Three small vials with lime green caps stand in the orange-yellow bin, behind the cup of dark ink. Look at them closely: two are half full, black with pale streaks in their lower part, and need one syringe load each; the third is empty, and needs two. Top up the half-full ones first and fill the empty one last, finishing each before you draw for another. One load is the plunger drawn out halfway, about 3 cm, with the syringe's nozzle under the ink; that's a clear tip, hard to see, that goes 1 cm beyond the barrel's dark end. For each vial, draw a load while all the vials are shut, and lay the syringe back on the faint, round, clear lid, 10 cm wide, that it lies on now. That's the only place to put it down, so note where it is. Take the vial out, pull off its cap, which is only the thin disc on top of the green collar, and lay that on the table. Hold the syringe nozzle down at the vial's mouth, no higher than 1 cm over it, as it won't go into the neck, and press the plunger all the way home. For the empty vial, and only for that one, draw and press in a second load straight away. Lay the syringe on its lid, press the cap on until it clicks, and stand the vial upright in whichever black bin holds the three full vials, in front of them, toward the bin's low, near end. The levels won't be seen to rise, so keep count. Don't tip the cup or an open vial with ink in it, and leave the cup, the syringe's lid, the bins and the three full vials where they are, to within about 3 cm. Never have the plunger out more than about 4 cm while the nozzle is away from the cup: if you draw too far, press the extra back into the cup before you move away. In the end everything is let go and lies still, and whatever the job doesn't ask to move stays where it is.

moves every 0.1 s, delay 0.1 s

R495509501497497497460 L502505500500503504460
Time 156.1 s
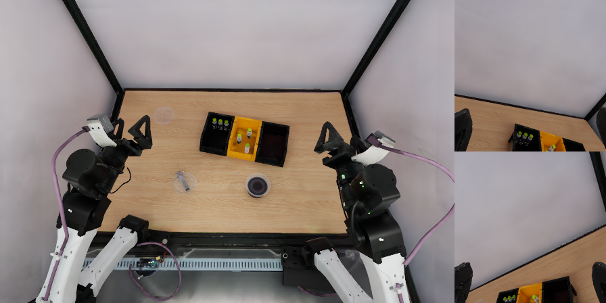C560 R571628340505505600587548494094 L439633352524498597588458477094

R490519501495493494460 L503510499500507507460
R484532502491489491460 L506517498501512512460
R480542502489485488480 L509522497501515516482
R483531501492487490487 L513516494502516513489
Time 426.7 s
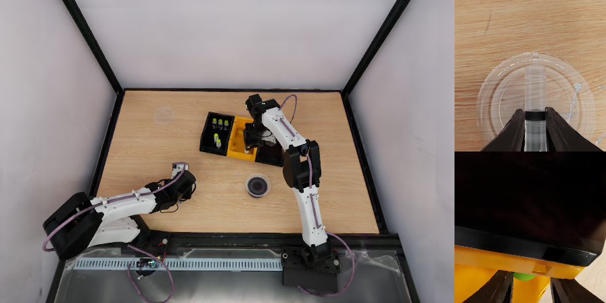C560 R521727386475597497510499401029 L457735348507580560599500488015

R500500504
R500500504
R500500504
R500500503
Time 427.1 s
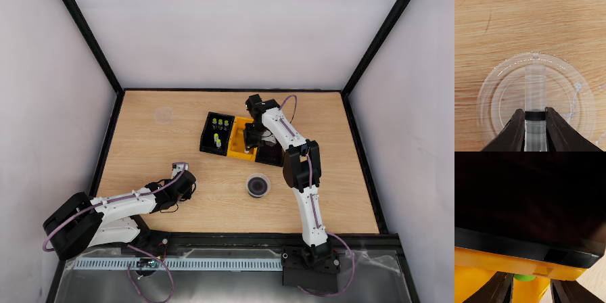C560 R521728386475597497510500401029 L457735348507580560599500488015

hold
hold
hold
hold
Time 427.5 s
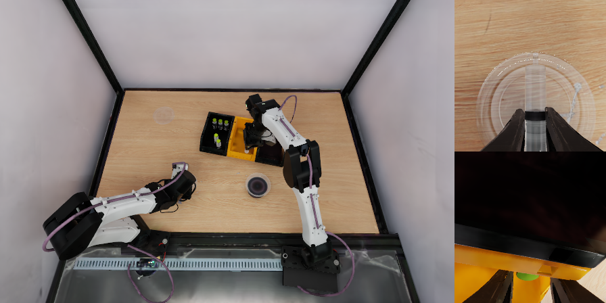C560 R521728386475597498510501401029 L457735348507580560599500488015

L500499500500500500526
L500499501500500500526
L500499501501500500523
hold
hold
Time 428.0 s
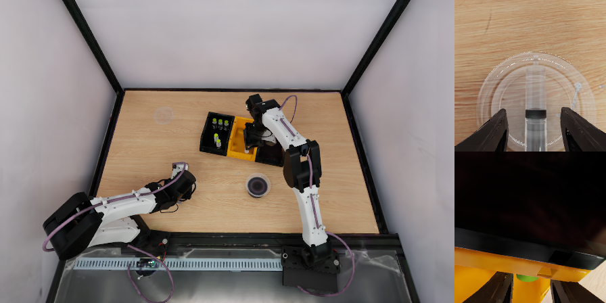C560 R521728386475597498510501401029 L457735348507580559599500488039

hold
hold
R500500500500500500471
R500500500500500500471
R500500500500500500485
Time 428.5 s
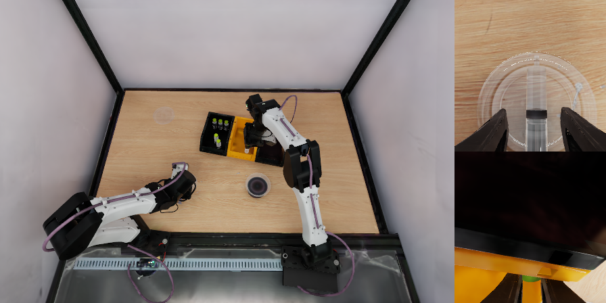C560 R521728386475597498510501401015 L457735348507580560599500489039

R500500500500500500486
R500500500500500500486
R500493501501500501490 L502493501
R499486502503500501490 L502487501
R499472502504500502490 L501481502
R498460502504500502490 L501477502
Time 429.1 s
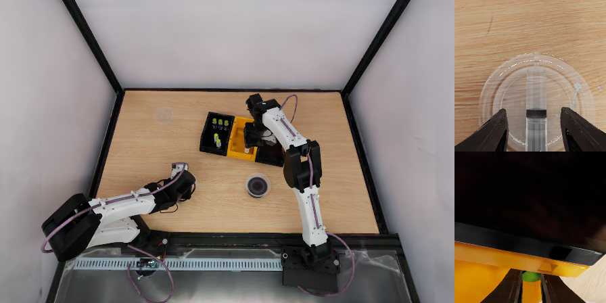C560 R521726387474597499510502401014 L457734348507579560599500488039

R495455491502497501490 L504474503
R491455480500496500490 L504474503499502501500
R491464470498495499490 L503478501
R487477461496494499490 L506483501501506500500
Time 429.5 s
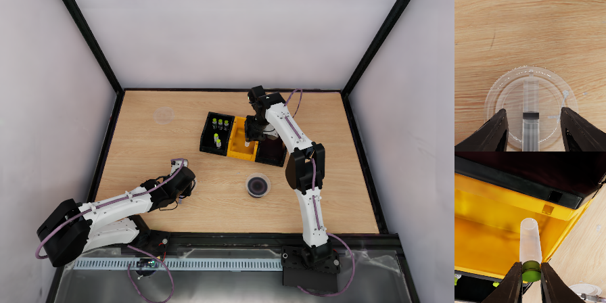C560 R520714386473596504511507401014 L458727349509578561599498488039

R482488455496493499490 L510487501502509499500
R480499449495493498490 L514489501504513498500
R483502465497496499490 L514493501502511497500
R483508471499497500490 L519496501503514496500
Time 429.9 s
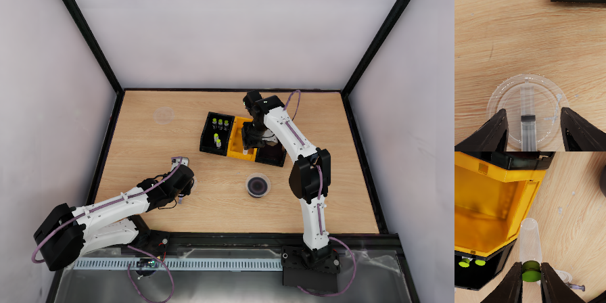C560 R516709370475597497519502402014 L460723349513576564598499481039

R483514474500497500490 L522500501504516495500
R482520469499497500490 L523501501505517494500
R484528478499497500490 L526498503506518493500
R484536488500497501490 L529494505507519492500
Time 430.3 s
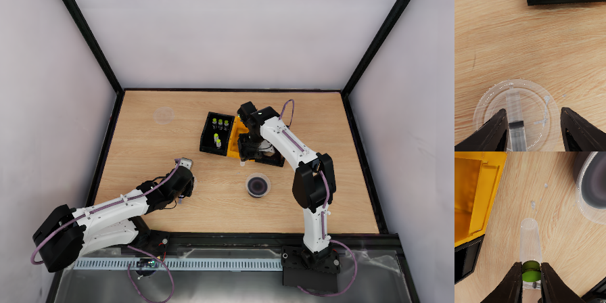C560 R514713361476597494524500403014 L463724349521574564595498470039

R488543497500497501490 L530493505507519491500
R491534501 L532494506508521491500
R491521504 L534496506509523490500
R492512505 L537496507510525490500
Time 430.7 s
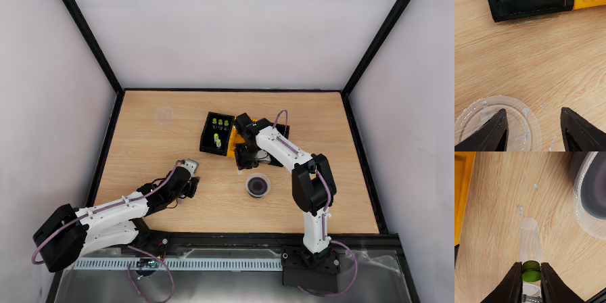C560 R512721358476597494526500404014 L470724350536568564589495454039

R494511502 L539493507512527489500
R495512500 L541489507513528488500
R496512498 L542486507514529487500
R497512498 L542484506514529486500
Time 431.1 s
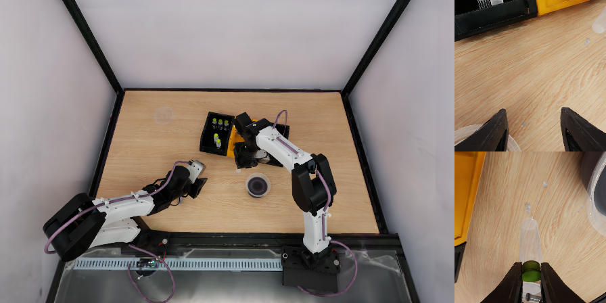C560 R511721360474597496526503404014 L477727351552562559577495437039

R498510498 L542483506515529485500
R498507498 L542482505515530485500
R498502499 L541482504516530485500
R498499499 L541482504516528484500
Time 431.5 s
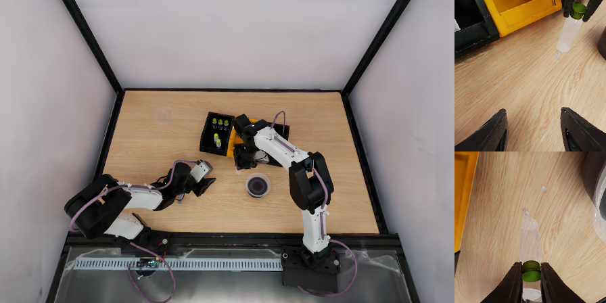C560 R511724360475597493527500404014 L486729352569553549560495420039

R499498500 L541480507517525483500
L536477509516521484500
L530477510514515484500
R499498501 L524478509512510485500
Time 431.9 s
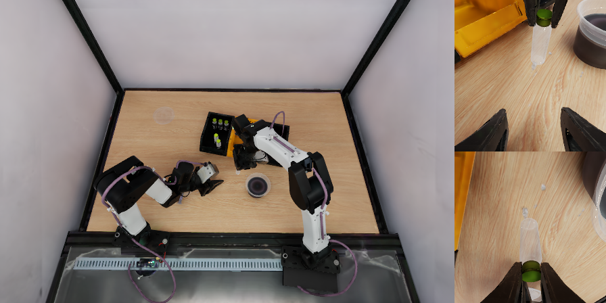C560 R511725359475597493527500404014 L495731353582544538543497410039

R499498501 L520484508510507486500
R499498501 L518487507508506488500
R499498501 L518487506507505488500
R499498501 L518485506506505488500
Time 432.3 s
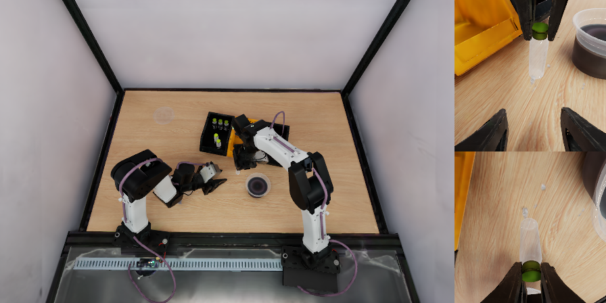C560 R511725359475597493527500404014 L498732355585536538540500409039

R500498501 L517487505506505489500
R499498501 L515489503504505490500
R500499501 L513488501504505492500
R500498501 L511488500503505493500
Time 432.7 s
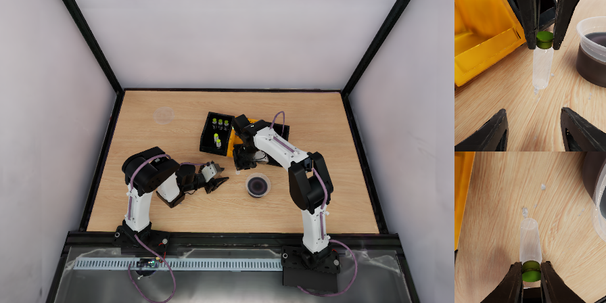C560 R511725359475597493527500404014 L500732357587530539541501409039

L510488500502505494500
L510490499501505495500
L509492499501505495500
L508494498501504496500
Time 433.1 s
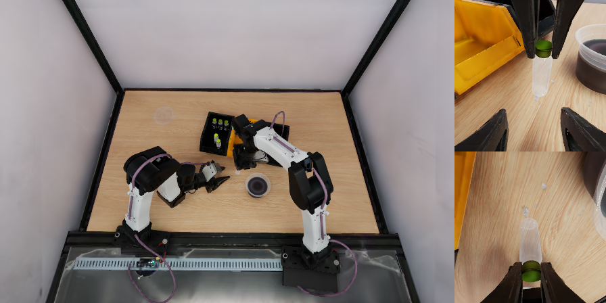C560 R511724359475597493527500404014 L502730357589526538539501408039

L504497497500503498500
L502499498
hold
hold
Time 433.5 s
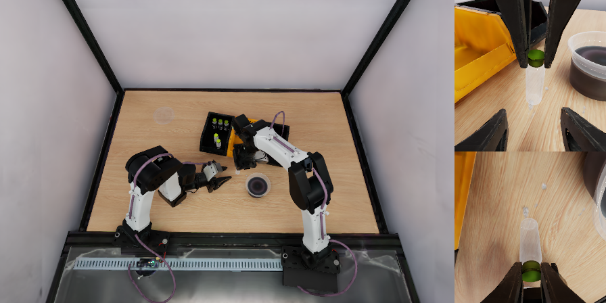C560 R511724359475597493527500404014 L503729356590525535536500407039

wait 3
L504500503
L509500505
L515501507
L516505507
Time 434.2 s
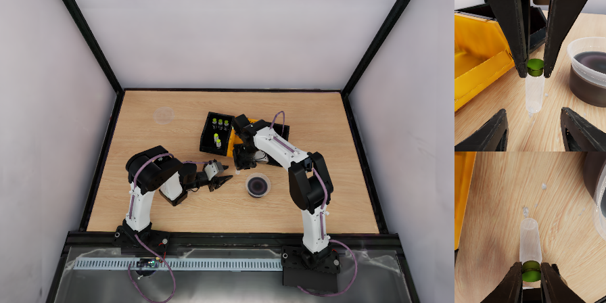C560 R511724359475597493527500404014 L506727357591522534535502406039

L512510506497498502500
L508514506496497503500
L505515505496497504500
L505513505497497504500
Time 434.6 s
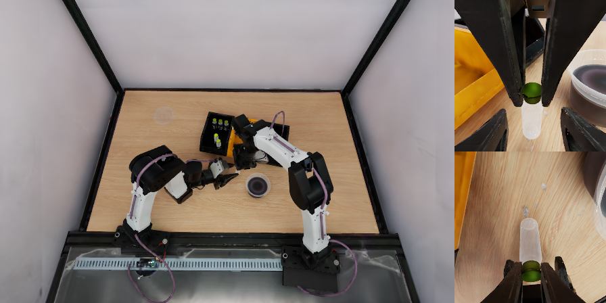C560 R511724359475597493527500404014 L510727358592520534534502406039

L506511505497497503500
L506512505497497503500
L505513505497497504500
L502513504497498504500
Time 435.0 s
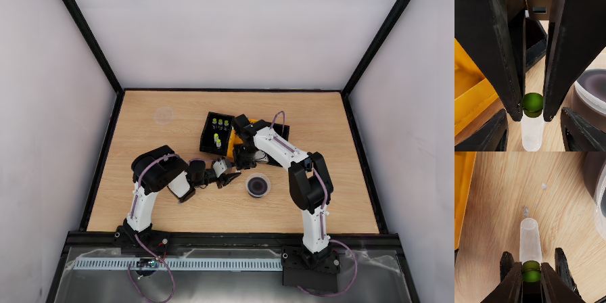C560 R511724359475597493527500404014 L513727359592520534534502406039

L500512503497498504500
L498512502497498503500
L497512502497498503500
L497511502498498503500
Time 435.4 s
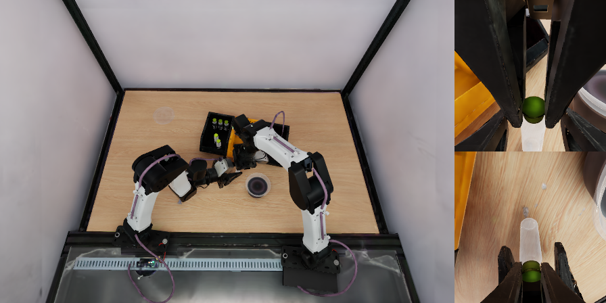C560 R511724359475597493527500404014 L513727360592521534534501406039

L498510502498498503500
L498509502498498503500
L498507502499498502500
L499504501
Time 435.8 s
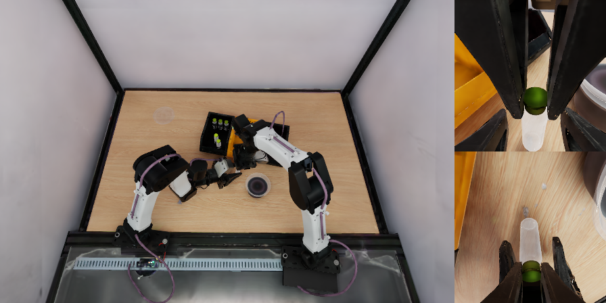C560 R511724359475597493527500404014 L513729360591523535535501406039

hold
hold
L501498499
L501498499
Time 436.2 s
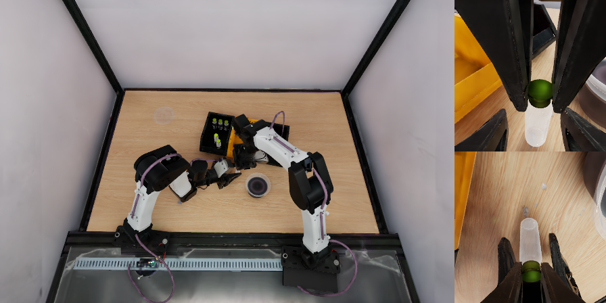C560 R511724359475597493527500404014 L513730360590525536537500407039

L501498499
L500498500
L500498500
L500498500
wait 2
L500498500500500500460
L500498500500500500460
L500498500500500500478
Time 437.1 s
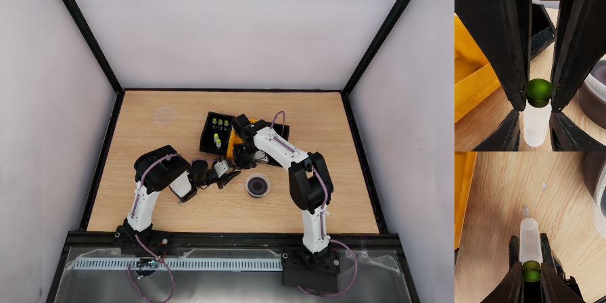C560 R511724359475597494527501404014 L513730360590525535537500407020

L500498500500500500484
L500498500500500500484
L500498500500500500484
R500499500500500502490
R499497500499500505490
R499495500498500509490
R498493497496500513490
R497492497494499518490
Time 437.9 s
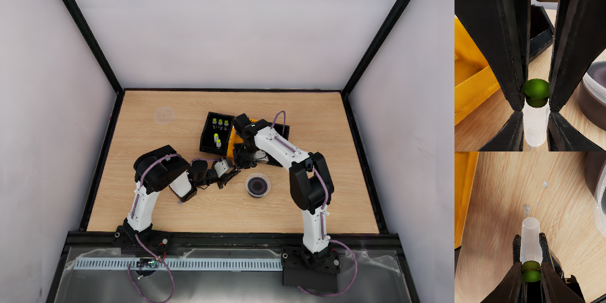C560 R511723360471596493526501404014 L513729360590524536537501407017

R497492496494499521490 L499503500
R496492496493498524490 L499505499
R496491496493498525490 L499506499
R496488496495498520490 L499508499
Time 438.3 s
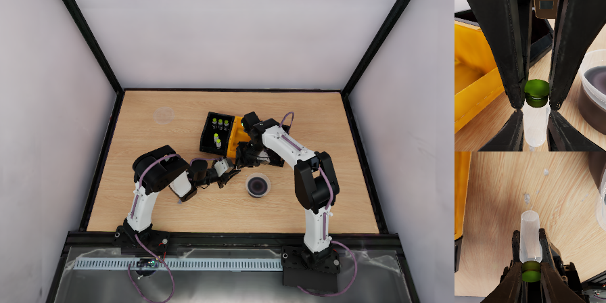C560 R511722360457590489526500403014 L513728361590523536537501407017

R496487496496498515490 L498511499
R496488495498498510490 L498515498
R496489495498499508490 L498519498
R496490495499499507490 L498519498
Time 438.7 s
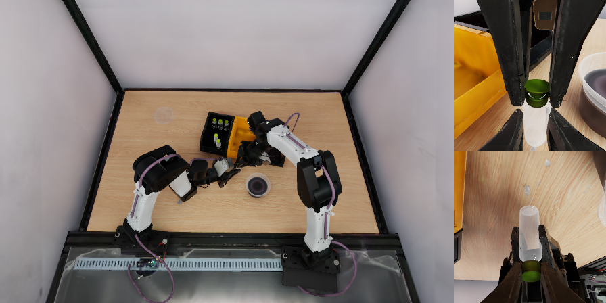C560 R511721360449585486526500403014 L513728361591522536537502407017

R496490495498499507490 L498522498497500502490
R497496496498499505490 L499513499
R499502496497499503490 L500509500
R500504497497500502490 L501502501502500498490
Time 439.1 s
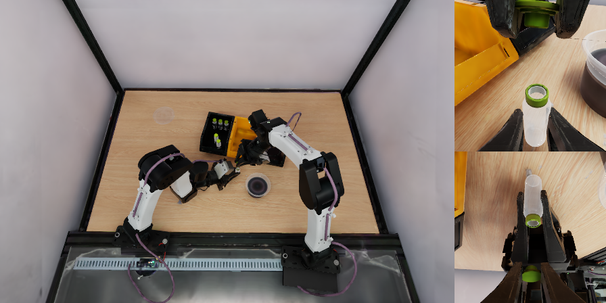C560 R509717360444582486527502404014 L512735360590527535537499407017

R501505497 L501500501502500498490
R501506497
R501506497
R501505498
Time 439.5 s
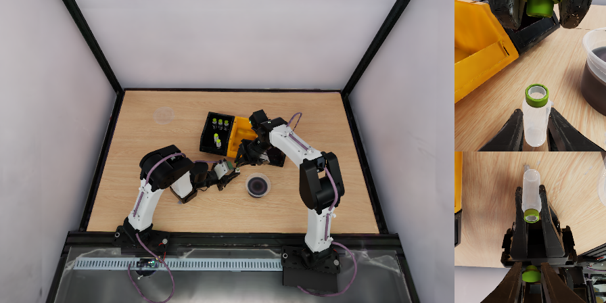C560 R509717359443581485527501404014 L512735360590526535537500407017

R501504499
R501504500
R501503500
R500502501
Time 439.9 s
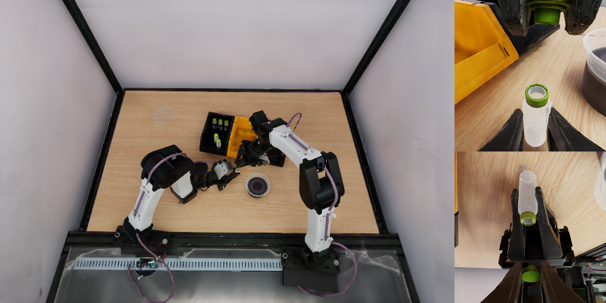C560 R509717359443581485527500404014 L513735360590525536537500407017

R500503501
R500502501
R500502501
R500502500
R500502500
hold
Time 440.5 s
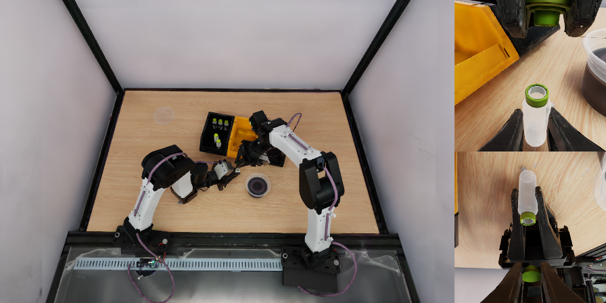C560 R509718359443581485527500404014 L513735360590524536537500407017

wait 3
L500500500500500500526
L500500500500500500526
L500500500500500500523
hold
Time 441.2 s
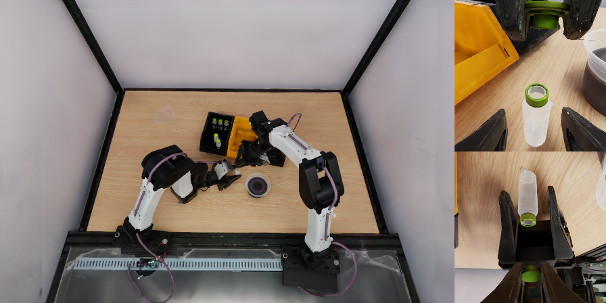C560 R509718359443581485527500404014 L513735360590525536537500407041

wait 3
L495494498
L490487496
L483478493
L478468490
L473463491499496500500
